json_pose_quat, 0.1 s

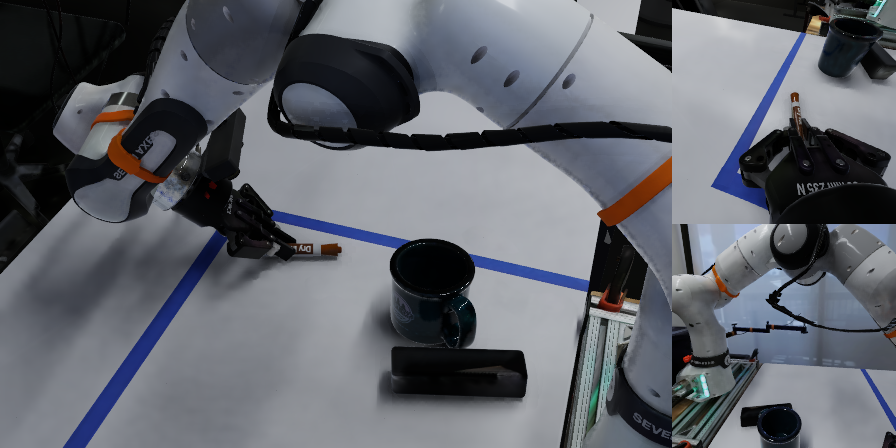R 491 -239 16, -71 -25 -66, -33 94 0, 17. Camera 134 629 828, 24 -73 -64, -95 -31 0
{"arm": {"position": [0.491, -0.239, 0.016], "rotation": [0.405, 0.154, -0.899, 0.069], "gripper": 0.017}}

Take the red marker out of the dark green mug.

{"arm": {"position": [0.489, -0.239, 0.018], "rotation": [0.405, 0.153, -0.899, 0.069], "gripper": 0.056}}
